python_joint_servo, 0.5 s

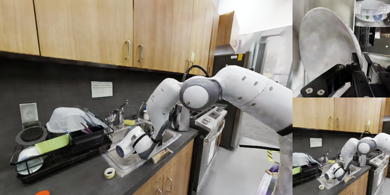R joints 30 58 -7 -88 -80 98 -124, 679 25 142, 37 -92 -11, 5 -10 99, 13. Camera 60 539 558, 79 -58 -17, -59 -81 3
arm.servo_j([0.526, 1.020, -0.122, -1.540, -1.393, 1.704, -2.172])
arm.gripper.move(0.013)

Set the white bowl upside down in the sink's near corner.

arm.servo_j([0.500, 0.952, -0.091, -1.596, -1.357, 1.766, -2.184])
arm.gripper.move(0.026)
